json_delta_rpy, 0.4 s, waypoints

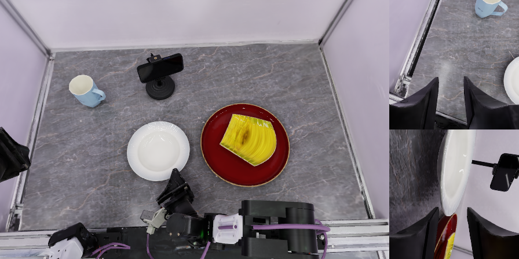R 189 37 57, 81 49 -33, 28 17 95, 39. L 202 381 305, 76 29 -59, 35 -94 -1, 33. Camera 11 -26 848, 39 0 -92, -3 -100 -1

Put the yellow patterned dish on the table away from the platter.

{"right": {"position": {"x": -21.9, "y": -25.8, "z": 40.2}, "rotation": {"roll": -5.4, "pitch": 6.8, "yaw": -3.5}, "grip": 0.47}, "left": {"position": {"x": -0.1, "y": 0.1, "z": -0.2}}}
